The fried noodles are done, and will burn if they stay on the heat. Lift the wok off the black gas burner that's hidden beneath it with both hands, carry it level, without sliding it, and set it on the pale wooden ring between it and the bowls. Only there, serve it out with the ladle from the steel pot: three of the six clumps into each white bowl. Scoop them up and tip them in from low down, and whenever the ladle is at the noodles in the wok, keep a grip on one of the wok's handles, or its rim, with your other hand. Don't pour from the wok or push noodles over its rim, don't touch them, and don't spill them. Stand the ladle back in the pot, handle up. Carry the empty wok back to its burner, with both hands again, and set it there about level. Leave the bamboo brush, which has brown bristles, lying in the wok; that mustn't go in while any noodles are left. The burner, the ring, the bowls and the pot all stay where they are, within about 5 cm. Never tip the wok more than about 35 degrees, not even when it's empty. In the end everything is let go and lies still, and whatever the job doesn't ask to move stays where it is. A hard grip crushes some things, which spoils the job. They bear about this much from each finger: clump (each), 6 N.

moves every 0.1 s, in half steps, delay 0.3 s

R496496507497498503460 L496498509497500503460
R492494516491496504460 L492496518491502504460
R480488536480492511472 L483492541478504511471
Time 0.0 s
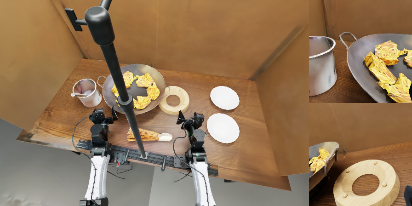C559 R550697350491505599594532507099 L423694357486504599599492514099

R468468549477486516490 L481478558473508517490
R457442562476482522495 L480468573468512522495
R452438567477480524500 L481468576467514524500
R458444549486484520500 L489468556480514521500
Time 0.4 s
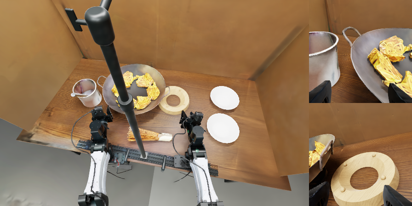C559 R549701353490516598594535504053 L420694361484512598598495517052

R460452547486484520500 L487468557481514523500
R458462549482484521500 L482476562473514523500
R463456544490486517500 L482470554482510521500
R463466542490486517500 L478478556480510521500
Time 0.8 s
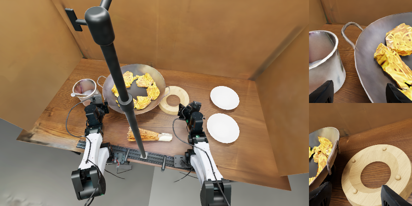C559 R544697362482530594590544503051 L417692372486530594599506513050

R461472542486484518500 L475486561475510524500
R466468539491486514500 L478482555482510521500
R464470539492486516500 L475486557481510523500
R463472544488486517500 L468494563473508523500
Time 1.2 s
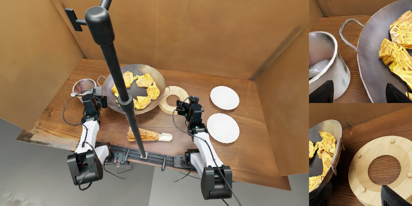C559 R541697369475540588586550501051 L414692381487544589599515507050

R468474538491488514500 L472494554480506519500
R468472538491486514500 L470492556480506521500
R468472538491486514500 L469494552478506522500
R468472540491488514500 L468492557481504523500
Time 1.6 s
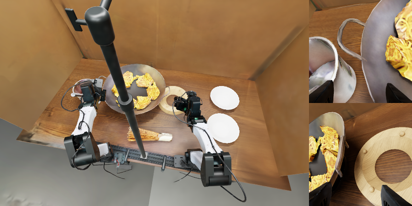C559 R537698375469547582583556500051 L411692391488556582597523498050

R472472537493490514500 L472496548482504521500
R475474533495490514500 L475494541484504518500
R476474530496490511500 L478494538488504517500
R479474525496492511500 L481494533489504515500
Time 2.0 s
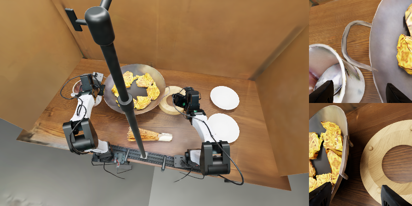C559 R534699379462552576580560498051 L407693399485565574595530492050

R483474525498494509500 L486496526491504512500
R485472522500494508500 L489496523492504510500
R487474522502494508500 L491496521494504510500
R487474522501494506500 L491496523494504510500
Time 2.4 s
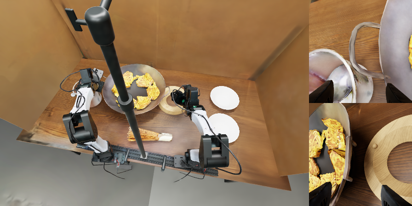C559 R532699382458555572578563497051 L404693404482570569593534489050

R485476522499494506500 L491498523492502510500
R487474522501496506500 L492498520494502510500
R490474519503496505500 L495498515496502507500
R491474514503496505500 L500498510497502505500
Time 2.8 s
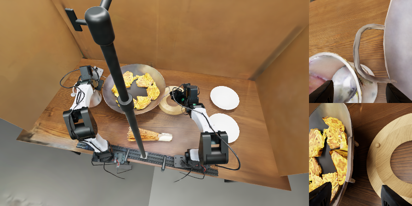C559 R530699384456556570576564496051 L403693407481572566592537486050

R491474512503496505500 L502496510
R491476514505496505500 L502496510
R491476514505498503500 L502498510
R495480512 L501500506
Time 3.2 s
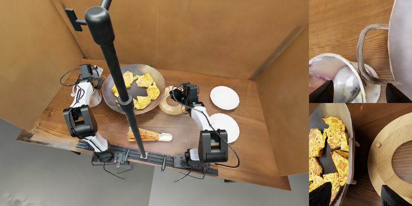C559 R530699384455556569576565496051 L402694408480574565591538486050

R497486507
R497494503
hold
hold
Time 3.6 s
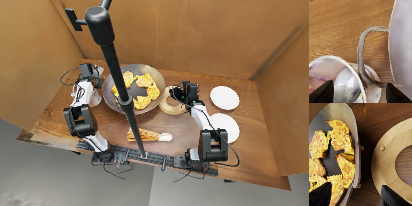C559 R529696386454555570575566498051 L402693409479574565591539485050

hold
hold
R495504505500500500482 L499506506500500500482
R491508512500498500482 L496512511500500500482
R484518526500498500492 L491526525500500500491
